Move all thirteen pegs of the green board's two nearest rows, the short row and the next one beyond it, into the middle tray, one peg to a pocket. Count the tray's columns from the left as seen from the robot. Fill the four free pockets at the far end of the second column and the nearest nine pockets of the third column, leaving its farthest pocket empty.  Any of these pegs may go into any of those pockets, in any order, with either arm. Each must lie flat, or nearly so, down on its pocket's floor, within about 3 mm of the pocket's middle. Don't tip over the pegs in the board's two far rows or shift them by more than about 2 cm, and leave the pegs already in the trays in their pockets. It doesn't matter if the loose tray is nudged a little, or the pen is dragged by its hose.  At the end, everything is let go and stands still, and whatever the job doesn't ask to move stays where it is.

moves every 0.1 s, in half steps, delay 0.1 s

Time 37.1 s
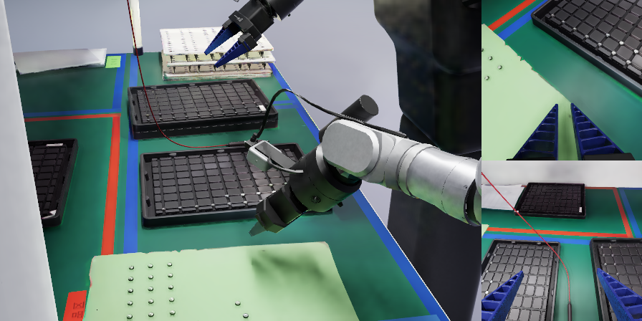C526 R484594578421557477473502596104e602555605 L506641476444571543561500580020e581573395

L489506431500480500500
L487506428500480502500
L490510427500480500500
L490512427500480500500
L489514431498484500500
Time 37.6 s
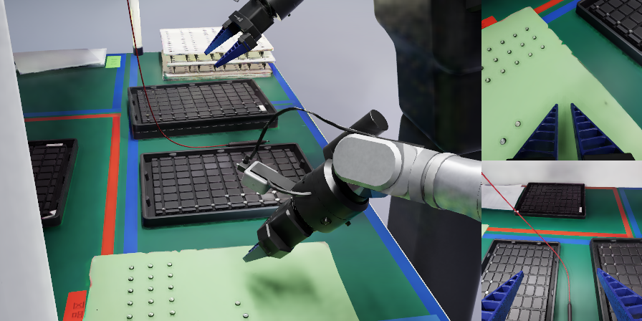C526 R484594578421557477473502596104e602555605 L503642456436570531543499590020e589570391

L492516437498488500500
L495512454500492500500
L497512463500494500500
L496514469500494500500
L498514469498494498500
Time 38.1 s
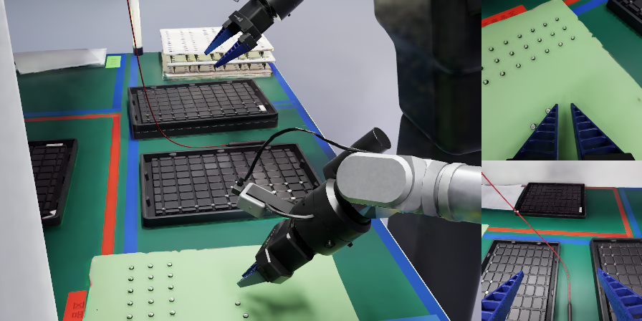C526 R484594578421557477473502596104e602555605 L501644446434570526537500593020e592568389

L498510477
L497510483
L496510487
L498510487
L500510488
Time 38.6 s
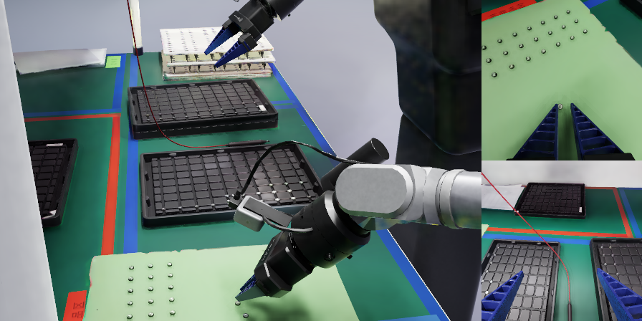C526 R484594578421557477473502596104e602555605 L500647441434571525534500594020e592567388

L500512492
L501514496
L502510500
L502504500
hold
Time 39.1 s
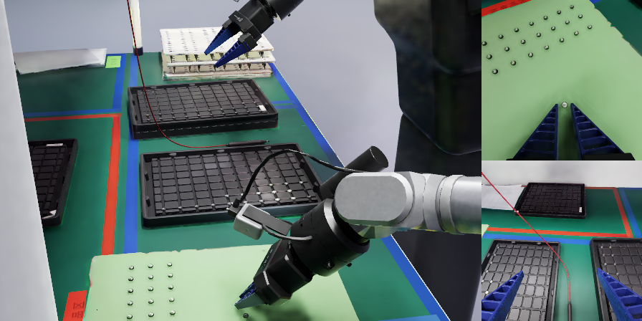C526 R484594578421557477473502596104e602555605 L500649440434571525534500594020e592567389

hold
hold
L502504500
L502504500
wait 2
L500502500500500500480
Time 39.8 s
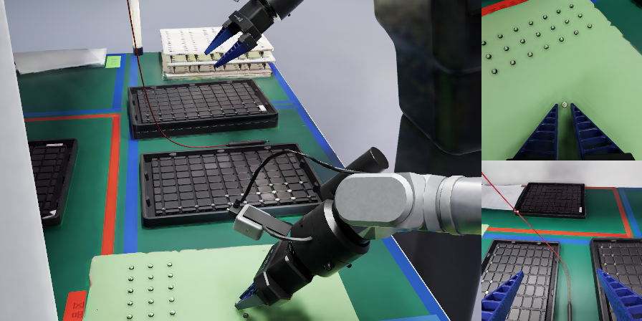C526 R484594578421557477473502596104e602555605 L500650440434571525535500594020e592567389

L500502500500500500480
L500500500500500500492
L500500500500500500494
L500500500500500500494
L500500500500500500494
L500494500
L500488502
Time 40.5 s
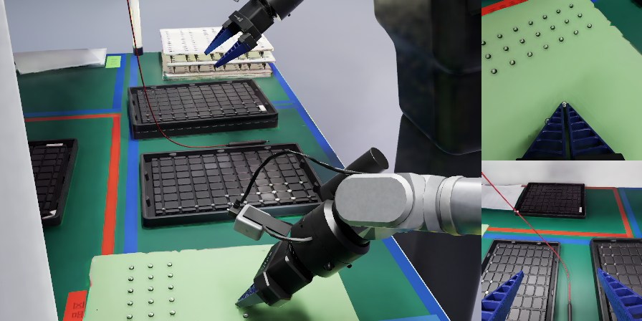C526 R484594578421557477473502596104e602555605 L500650440434571525535500594007e592567389

L501480516
L501474529500504500493
L502472551502510502493
L504474562502512502493
L505478570502514500493
